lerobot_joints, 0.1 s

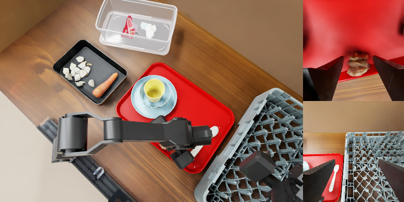R joints 1 69 73 -44 -1 0, 351 -241 294, 76 3 -64, 3 -100 -1, 86. L joints -45 116 78 -52 0 -31, 257 -7 20, 0 0 -100, -24 -97 0, 58. Camera 154 0 762, 24 19 -95, 65 -76 1
{"right_j1.pos": 1.0, "right_j2.pos": 69.4, "right_j3.pos": 73.1, "right_j4.pos": -43.8, "right_j5.pos": -0.6, "right_j6.pos": 0.2, "right_grip.pos": 100, "left_j1.pos": -44.8, "left_j2.pos": 115.8, "left_j3.pos": 77.5, "left_j4.pos": -52.0, "left_j5.pos": -0.1, "left_j6.pos": -30.8, "left_grip.pos": 68}

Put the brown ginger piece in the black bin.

{"right_j1.pos": 1.0, "right_j2.pos": 69.4, "right_j3.pos": 73.1, "right_j4.pos": -43.8, "right_j5.pos": -0.6, "right_j6.pos": 0.2, "right_grip.pos": 100, "left_j1.pos": -44.8, "left_j2.pos": 115.8, "left_j3.pos": 77.5, "left_j4.pos": -52.0, "left_j5.pos": -0.1, "left_j6.pos": -30.8, "left_grip.pos": 67}
